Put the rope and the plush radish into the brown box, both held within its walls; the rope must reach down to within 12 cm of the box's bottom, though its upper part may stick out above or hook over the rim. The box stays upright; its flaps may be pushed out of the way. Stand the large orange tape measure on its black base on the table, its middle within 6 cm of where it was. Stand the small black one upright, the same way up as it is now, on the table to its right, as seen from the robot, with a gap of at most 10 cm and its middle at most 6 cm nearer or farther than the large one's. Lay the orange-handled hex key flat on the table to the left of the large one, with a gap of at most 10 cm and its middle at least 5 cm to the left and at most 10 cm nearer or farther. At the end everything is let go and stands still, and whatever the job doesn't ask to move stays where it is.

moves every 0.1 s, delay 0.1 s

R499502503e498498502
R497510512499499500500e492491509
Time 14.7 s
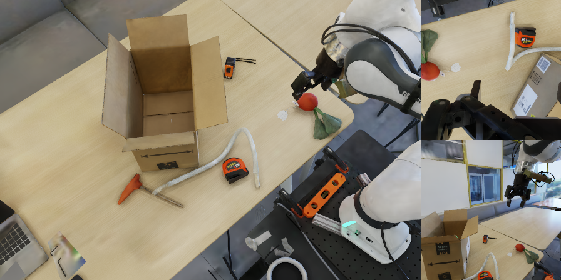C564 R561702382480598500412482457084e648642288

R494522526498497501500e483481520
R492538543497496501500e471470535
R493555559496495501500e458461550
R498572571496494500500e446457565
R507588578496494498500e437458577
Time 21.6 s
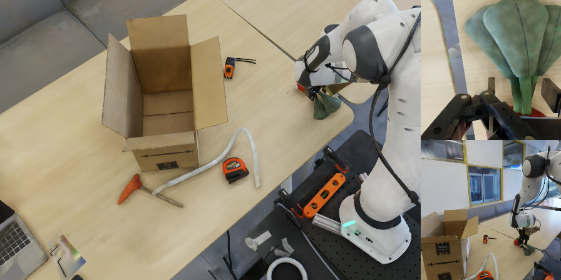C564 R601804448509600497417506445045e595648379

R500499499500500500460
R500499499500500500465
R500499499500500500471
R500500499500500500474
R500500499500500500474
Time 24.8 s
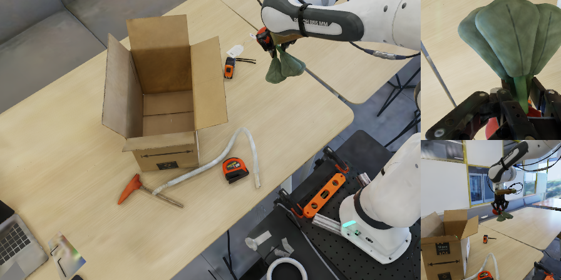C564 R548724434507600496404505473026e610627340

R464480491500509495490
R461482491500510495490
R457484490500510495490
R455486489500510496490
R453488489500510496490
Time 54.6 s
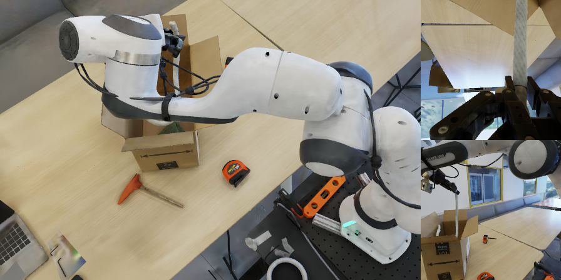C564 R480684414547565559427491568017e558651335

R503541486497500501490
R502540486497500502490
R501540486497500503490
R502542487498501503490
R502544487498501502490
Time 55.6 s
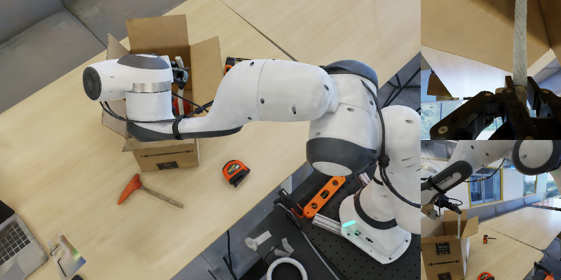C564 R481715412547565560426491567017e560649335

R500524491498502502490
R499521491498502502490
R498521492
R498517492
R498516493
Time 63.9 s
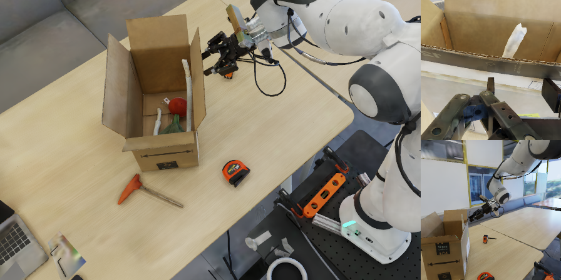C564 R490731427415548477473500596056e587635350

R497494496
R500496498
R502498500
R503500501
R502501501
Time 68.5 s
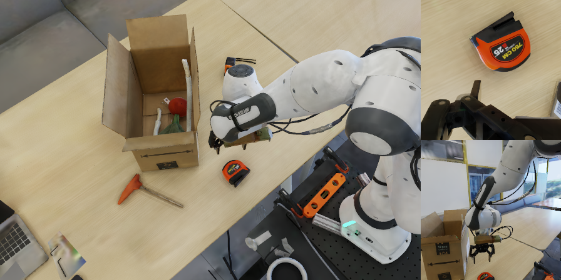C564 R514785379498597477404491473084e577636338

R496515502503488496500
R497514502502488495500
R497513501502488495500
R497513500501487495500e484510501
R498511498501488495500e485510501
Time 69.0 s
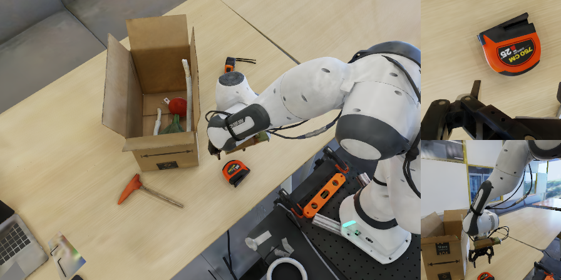C564 R515789378505598480408496460084e573639337

R498509500500492496500
R498506503499495497500
R498504505499497498500
R498503505499498498500
R498502504
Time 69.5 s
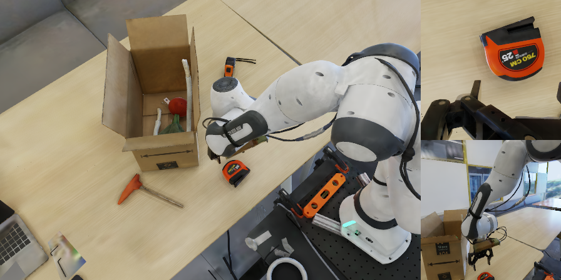C564 R515790377508598481411499455084e572640337

R498503504
R497503504
R498503503
R499502502
hold
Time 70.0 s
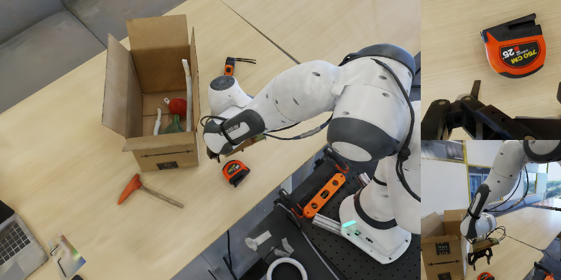C564 R514791378510598481411500454084e570641338

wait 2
R500498499
R500498499
R500498499
R501498499
R501498499
R501498499
R501498499
R501498499
R501498499
R501498499
R501499499
hold
R502500499
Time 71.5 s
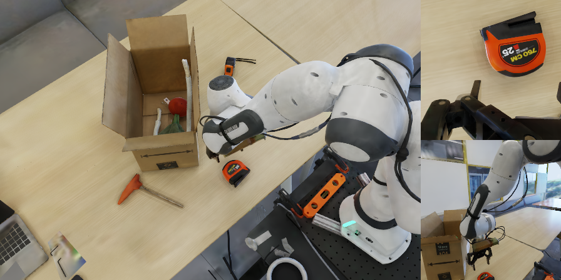C564 R514791378510598481411500454084e570641338

R502500499
R502500499
hold
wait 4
R499500497502494503500
R499499494504487507500
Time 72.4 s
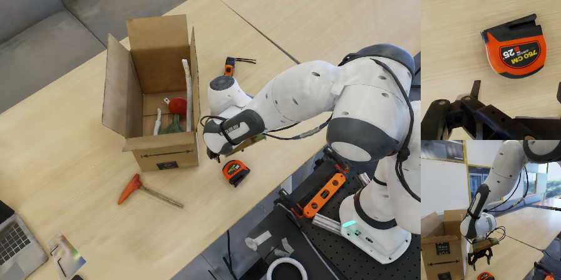C564 R514791378510598480412500453084e571640337

R498499492506483508500
R498499490508481508500
R498499491507484506500
R497499491507484505500
R497499492508483505500
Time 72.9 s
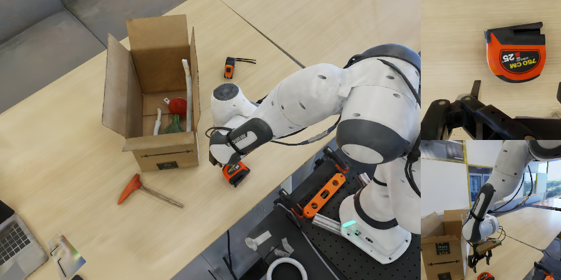C564 R514790375507599488423498436084e573638335

R497500494507485505500
R497500496505489504500
R498500498503494503500
R497500501503497502500
R497500503502498502500
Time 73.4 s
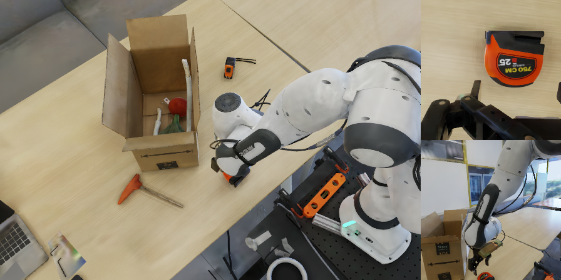C564 R514790372506600494431500427084e575637334

R496501503502498502500
R496501503502499502500
R497501502
R498501501
hold
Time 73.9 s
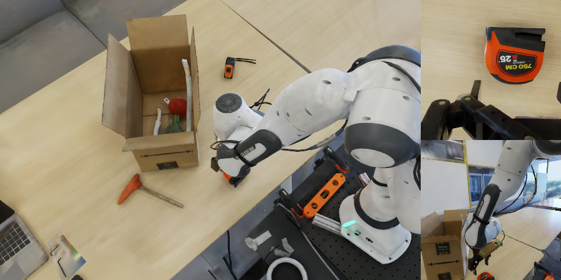C564 R513790373504600496432500427084e575637334

hold
hold
hold
R499511502501499501500
R498520503
R499529502501499501500
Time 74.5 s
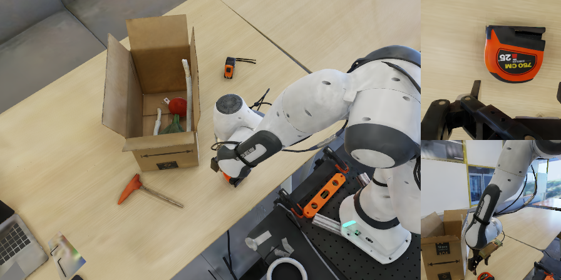C564 R513791373503600497433500426084e574638334

R499536500
R502536498
R504533496498501498500
R502524497497501498500
R501518496497501498500
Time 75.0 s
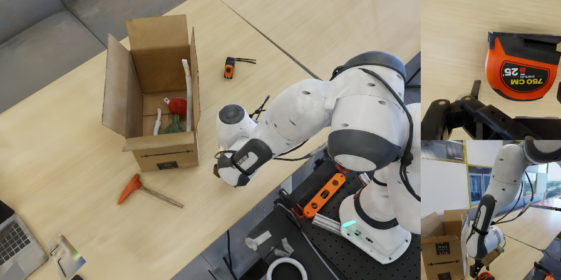C564 R516801372505600497434501424084e568642334

R499514496496502498500
R499512495496502498500
R498511496496502498500
R499511495496502498500
R500511494495502498500
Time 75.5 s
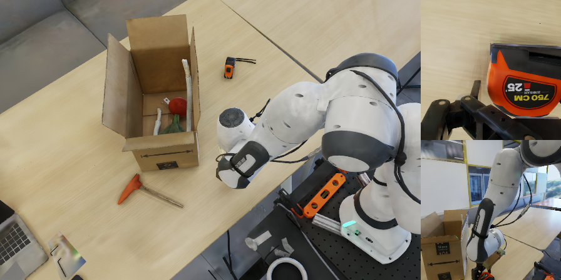C564 R518803371507600496435502424084e566644334

R501511493495502497500
R501510493494502497500
R500508494495502497500
R498507495495502498500
R497506496496502498500
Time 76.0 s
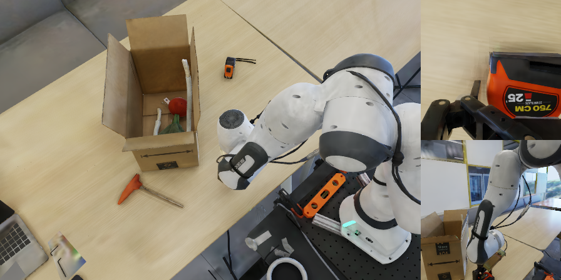C564 R519805370509599495435502424084e565644335

R496506496496502498500
R496506496496502498500
R496505496496502499500
R496505498497502499500
R497504499
R498502500
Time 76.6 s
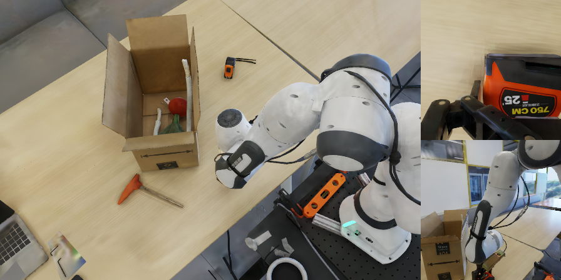C564 R518806369510599492433500426084e564645335

hold
hold
hold
hold
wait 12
R501499500500500500460
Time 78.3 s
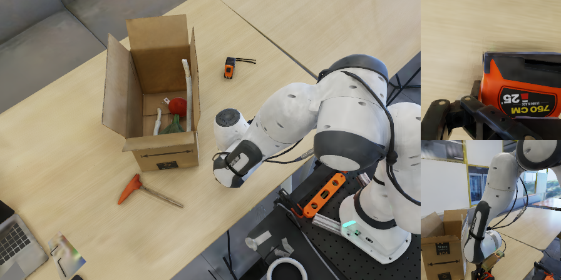C564 R518807369510599491433500426084e563646336

R501499500500500500460
R501499500500500500460
R501499500500500500460
R501499500500500500460
R501499500500500500460
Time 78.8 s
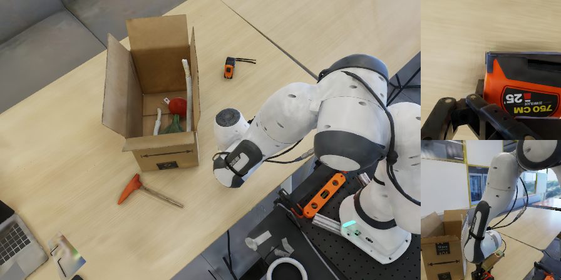C564 R518806369510599491433500426076e564646336

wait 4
R500490500500502501490
R500481499500505501490
R503472497499512501490
R506466493499519501490
R510471489499523501490
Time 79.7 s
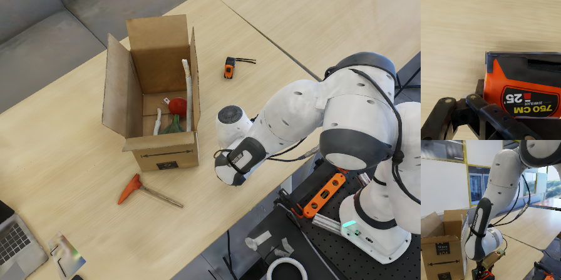C564 R519802369508599490428499431076e567643335

R513478486499526501490
R515493485499527500490
R514505486500527499490
R510514491501523499490
R504517496503518499490
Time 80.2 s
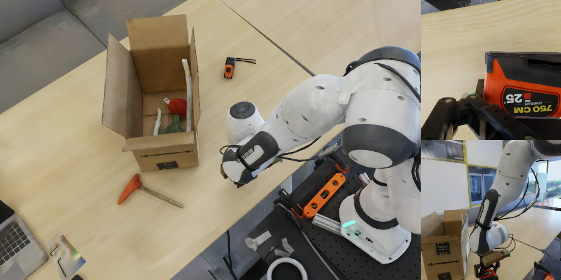C564 R525798364505599485410498455076e573638334

R499519499503514500490
R497519502503511500490
R496519503503509500490
R495516505503507499490
R494515506503505500490
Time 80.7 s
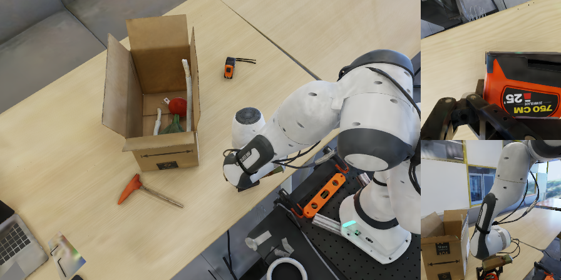C564 R527802362504599485406499466076e571640333

R492515506503505500490
R491516506503505500490
R491515506503504500490
R490513507503503500490
R490511507502503501490
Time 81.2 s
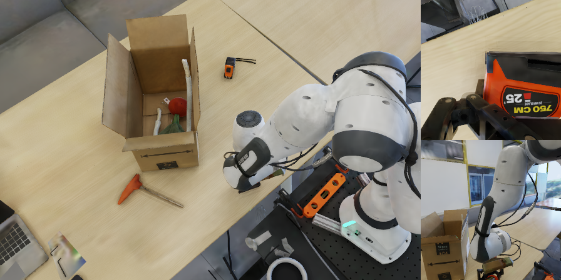C564 R528804361505599486405500468076e569641333

R490509507502503501490
R490508507502503501490
R490508507
R491507506
R494506504
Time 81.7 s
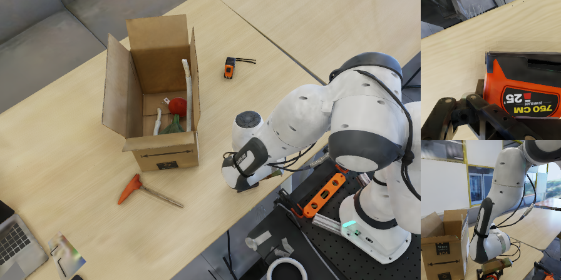C564 R526806363503599487405499469076e567642334

R497504502
hold
hold
hold
hold
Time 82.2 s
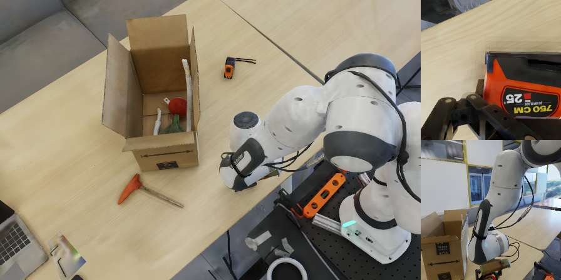C564 R525806364503599487404499471076e566643334

R501501499500499500514
R501500499500499500508
R501500498500499500508
R502500498
R503500498492500497500
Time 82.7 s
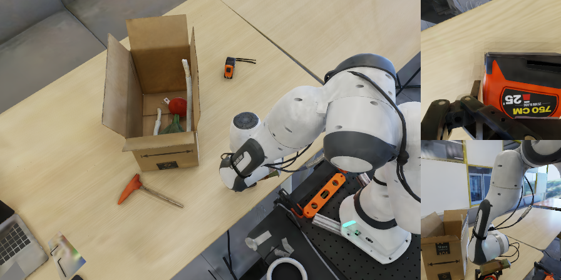C564 R525807363503599487405499470084e566644335

R503499498485500494500
R503499498478500492500
R502497500475498491500
R503498504481497494500
R503499505488497496500
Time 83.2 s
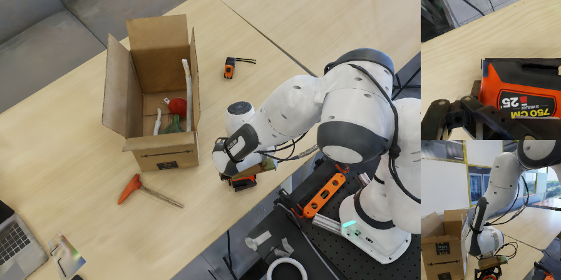C564 R524806361508594466404499473084e565645339

R505499502494496497500
R505498497497496497500
R505497496497496498500
R505496497498496498500
R504496499498497498500
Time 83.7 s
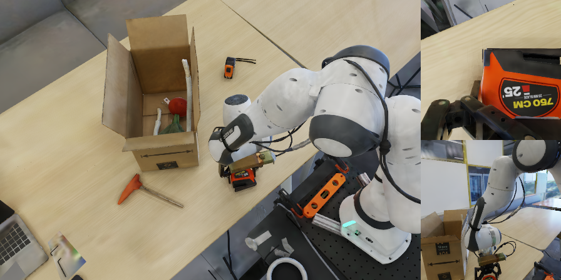C564 R525807362510592462404499472084e564647342

R504497500
R503498501
R502499501
hold
hold
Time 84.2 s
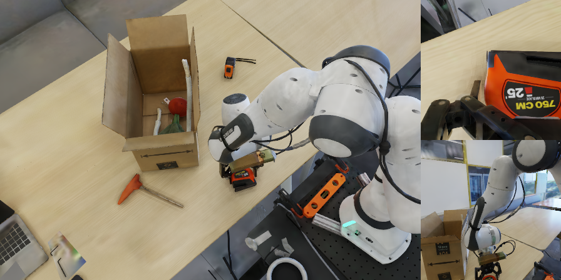C564 R526806362512591461404500471084e564647342

hold
R500499500500500500460
R500499500500500500460
R500499500500500500460
R500499500500500501460
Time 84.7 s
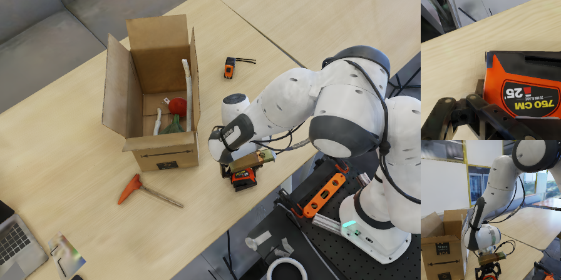C564 R526806362512592462405500470077e564647342

R500499500500500500460
R500499500500500500460
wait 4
R500489500502500500490
R500479500503501500490
R497469502510503501490
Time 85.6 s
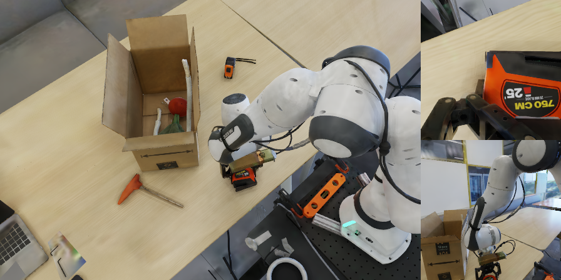C564 R526806363513592463405501469076e565645341

R496461502516506501490
R494463503522508503490
R494469503525509505490
R495477504526510506490
R496483505526510506490
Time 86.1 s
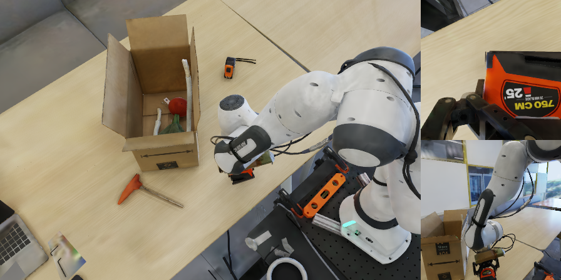C564 R523796366512598486403508476076e572639333

R496487507526510506490
R494489507526510506490
R493490507525511506490
R492491506525511506490
R491493508526510506490
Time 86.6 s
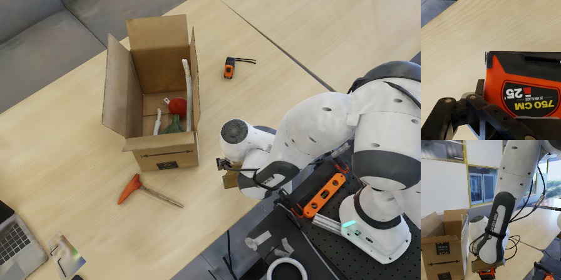C564 R523792369510598517401512490076e575638320

R490495511527510505490
R489496513528510505490
R488495515529509504490
R488494516530509503490
R487493517531509502490
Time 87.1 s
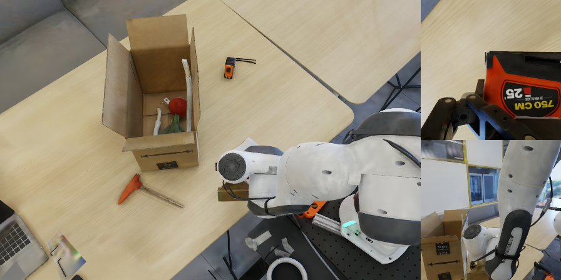C564 R523790370513590543401512506076e574645298

R486493516531510502490
R485493515531510501490
R486495513531510501490
R486498511531510501490
R487509509530509502490
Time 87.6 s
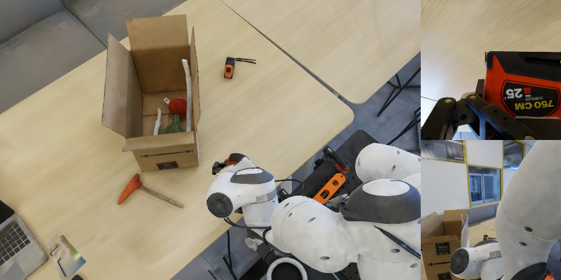C564 R522787372522570568403510522076e573661276

R489518507528508502490
R491520507522506502490
R493521507516504502490
R494519507511503502490
R495517504507502502490
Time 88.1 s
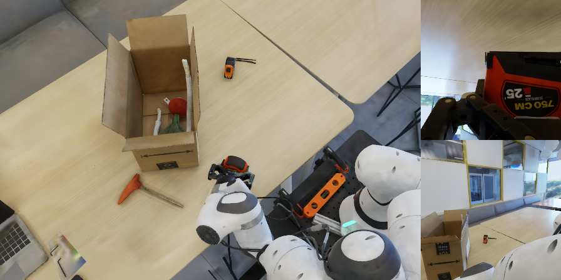C564 R520792373527552581404503529076e571680264

R497516502505502502490
R498514501503502501490
R500515501502502501490
R500516501
R501517501
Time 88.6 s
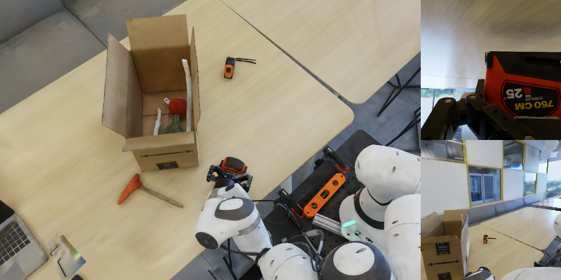C564 R519795374526548584404501529076e571687262

R501515501
R501513501
R501511502
R501510501
R501508502
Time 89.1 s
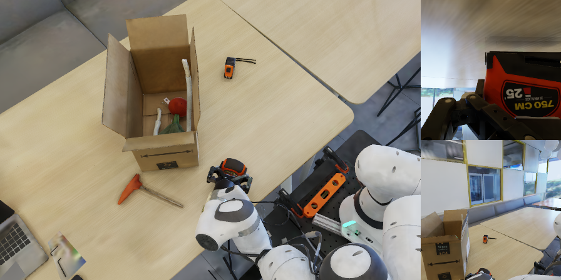C564 R519797374527548584405501530076e570689262

R500505501
R500503501
hold
hold
hold
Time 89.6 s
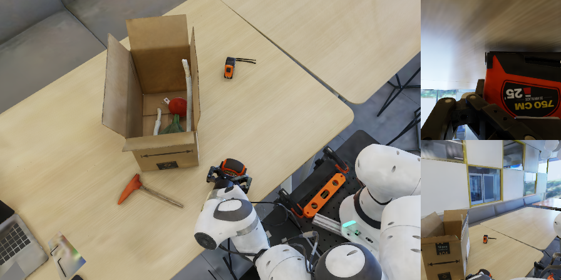C564 R519799374528548583405501531076e569690262

hold
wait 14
R501498499500500500514
R501498499500500500508
R500498499500500500508
hold
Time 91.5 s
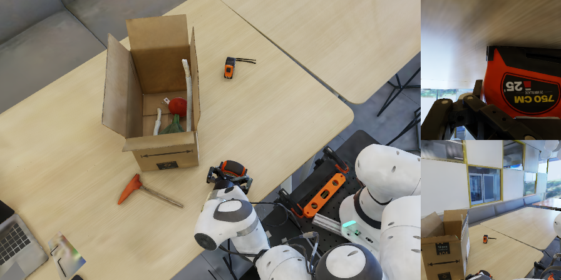C564 R519798374528548583405501531084e570690262

R498497492
R497494486
R494490477
R494492480
R495496485
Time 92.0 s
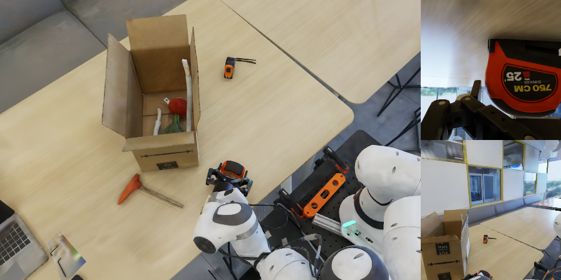C564 R518795370528547584405500531084e572689260

R496500493
R497502498
R497503500
R497503500
R497503500
R498503500
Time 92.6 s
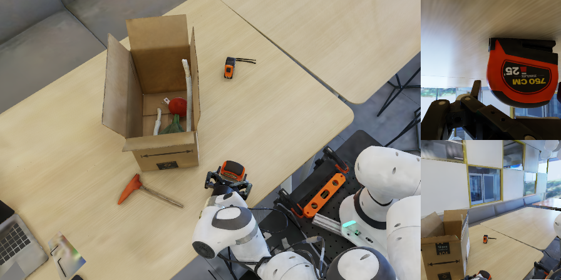C564 R517795368527548584405500531084e573687260

R499503500
R500502499
R501502499
R501502499
hold
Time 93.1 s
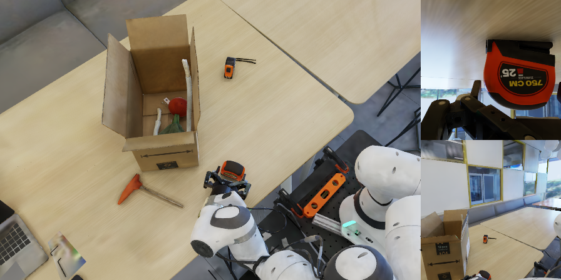C564 R517795368528548583405500531084e572687261

hold
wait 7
R501503503492500502500
R502507507484500505500
R503508508477500507500
R506506507472501507500
